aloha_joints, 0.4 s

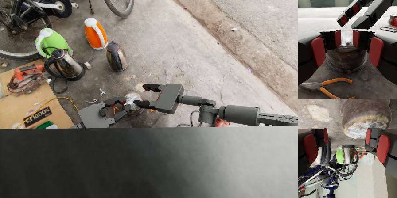R joints 127 -79 -6 52 23 7 25, 558 46 109, 36 74 -56, -89 45 2, 106. L joints -93 -85 130 -6 17 -74 -6, 497 138 107, 55 -81 -22, -83 -55 -6, 32. Torso joints 57. Base. Camera 139 1 974, 41 -1 -91, -1 -100 0
[-1.616, -1.487, 2.261, -0.110, 0.304, -1.285, -0.105, 0.30, 2.212, -1.382, -0.109, 0.909, 0.408, 0.125, 0.432, 1.00, 0.057, 0.000, 0.000, 0.000]

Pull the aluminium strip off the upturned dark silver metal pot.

[-1.622, -1.495, 2.277, -0.106, 0.290, -1.270, -0.110, 0.00, 2.214, -1.381, -0.102, 0.929, 0.399, 0.089, 0.426, 1.00, 0.057, 0.000, 0.000, 0.001]
